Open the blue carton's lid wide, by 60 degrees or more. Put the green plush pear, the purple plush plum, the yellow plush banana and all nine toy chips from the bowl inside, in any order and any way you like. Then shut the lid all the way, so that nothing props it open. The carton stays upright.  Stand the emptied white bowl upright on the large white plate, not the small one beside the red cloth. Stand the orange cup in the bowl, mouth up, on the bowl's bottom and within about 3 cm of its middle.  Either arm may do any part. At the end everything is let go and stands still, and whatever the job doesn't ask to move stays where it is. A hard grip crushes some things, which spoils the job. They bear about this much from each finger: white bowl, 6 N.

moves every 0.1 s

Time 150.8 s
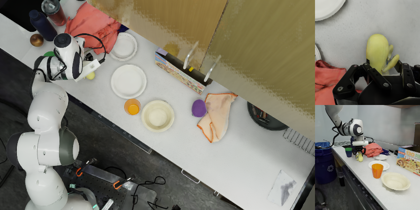C579 R409864370500600500418500443060e409743263

R500489501
R500478501
R500460501
R500446499
R500442498
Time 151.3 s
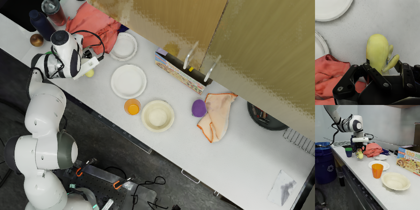C579 R409854371501600501418501443060e408740260

R499445498
R498460498
R498473498
R497487499497499502490
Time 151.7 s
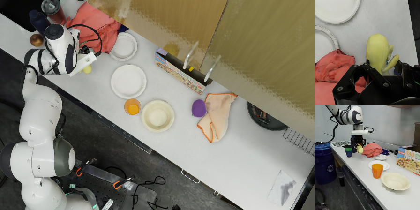C579 R409841370501600502418502443060e408737255

R497495499497499502490
R497499500497499502490
R497500500498499502490
R497499501
R497499501
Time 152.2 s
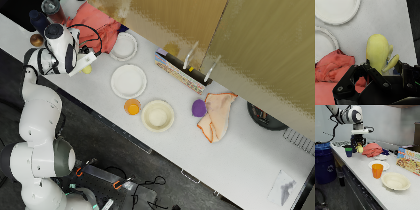C579 R409840370501600501418502443060e408736255

R496499501
R496500502
R497501503
R497502503
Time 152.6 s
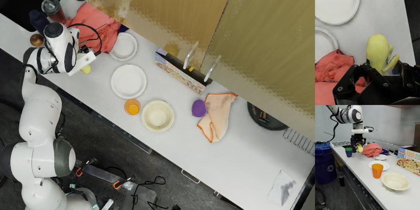C579 R409840370501600500418501443060e408736255

R498503503
R499502502
hold
hold
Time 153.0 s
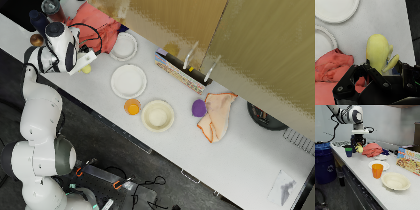C579 R409840370500600500418500443060e408737256

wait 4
R510497497502504499490
R520494495504507499490
R540488491508514499490
R557483487513520499490
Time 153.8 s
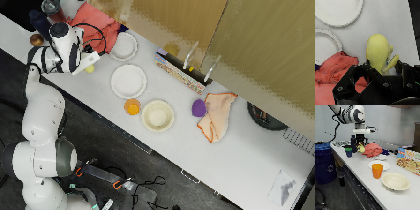C579 R415839371500600503415502448060e410736254

R569479481516525499490
R573477476517527499490
R572476473518528499490
R570477473518528498490
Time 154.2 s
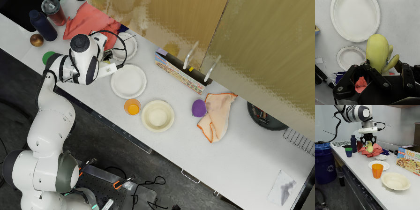C579 R439833368504598518405509471060e413731246

R568478473518528499490
R567478473518527499490
R567478474518527499490
R567478475518527499490
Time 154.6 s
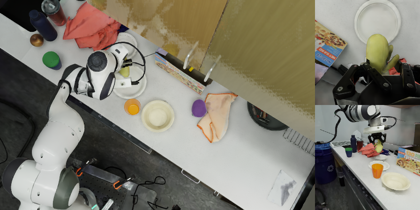C579 R462826362513594532401514499060e415727237

R566478477519527499490
R566478478519527500490
R566478478519527500490
R566478478518527500490
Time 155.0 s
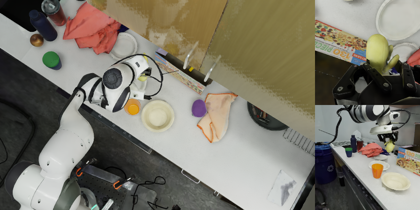C579 R485820357524587543405513528060e417726233

R566478479518527500490
R566478481518526499490
R569478487519526499490
R573480493519525498490
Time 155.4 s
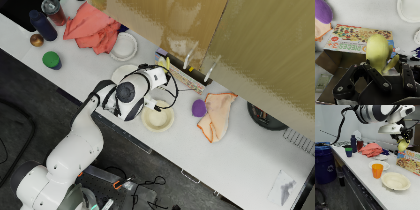C579 R508813351537579549416506554060e420726233

R573488514517520497490
R573493536515516497490
R567501560512510496490
R562507576510506496490
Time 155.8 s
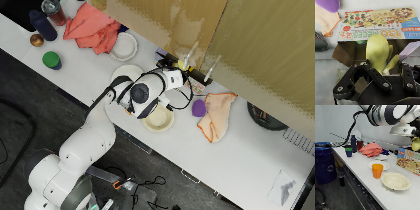C579 R528810357547572552425501566060e427732241

R552524575508503499490
R545538568506502502490
R534553549503501507490
R525561535500500511490
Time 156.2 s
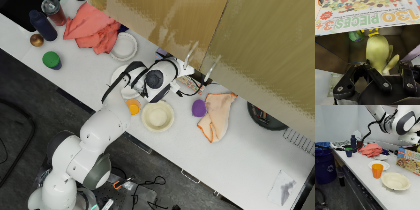C579 R539822373545572554427495568060e438746255

R517559523494498516490
R511554517490497519490
R508544515491497518490
R506537515492497516490
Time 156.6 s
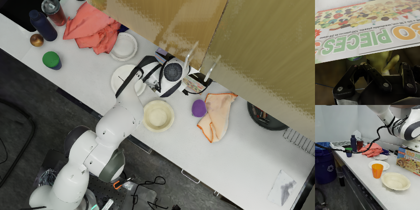C579 R541840375528584546428487568060e448757260

R505530514495497512490
R504524512497498508490
R503515511499498504518
R502508509500499501518
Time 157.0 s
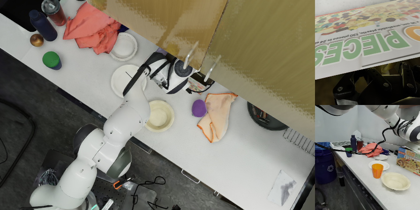C579 R542846377520588543428483568063e452765263

R501503507501499500518
R500501505501499500511
R499501503
R499501502
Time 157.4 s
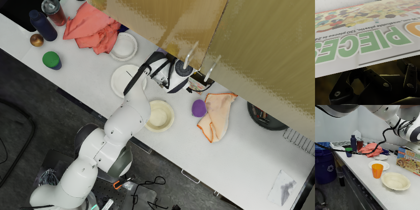C579 R543846378520588544428482567078e452766263

R499502501
R500502501
hold
hold
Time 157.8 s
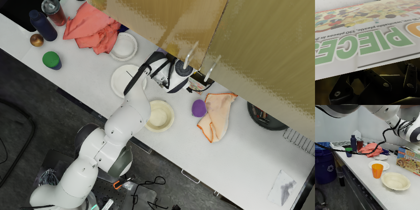C579 R543847378519588544428482567078e452766263

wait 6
R499490499501501497500
R499480499503501494500
R498464497507502486500
R495452494511503480500
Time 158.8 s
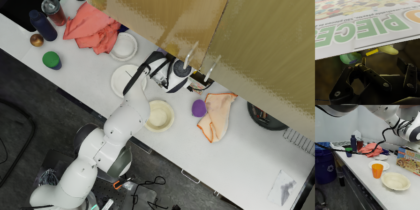C579 R545841381526583549427484567078e451764263

R485443480511503478500
R476439466509503478500
R462446444503502483500
R451454427498501489500
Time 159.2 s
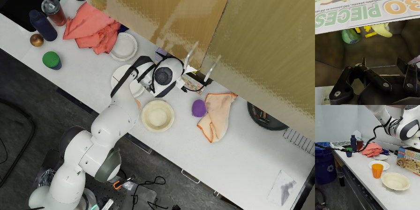C579 R541825378543570557426492567078e442751258

R442472411494500496500
R438485401492500501500
R453502396488494503500
R469513395484489504500
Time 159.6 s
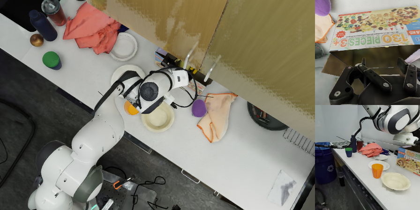C579 R530821356541575552424497565078e432735245

R493523404480483504511
R512525416479480504511
R525526430479478503507
R531527440479477503500
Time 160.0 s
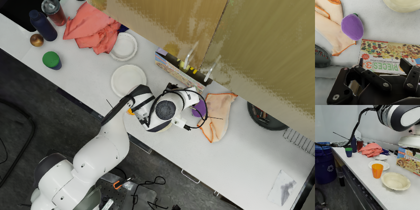C579 R534830330528587540413506548088e434731235

R532525451481478503500
R534524460482480502500
R533522468484483501500
R531520473486486500500
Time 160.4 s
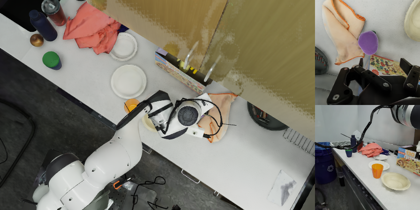C579 R542836316517594530405508529088e440733234

R524515480489490499500
R519511484491492499500
R513506489494495499500
R509502493496498498500
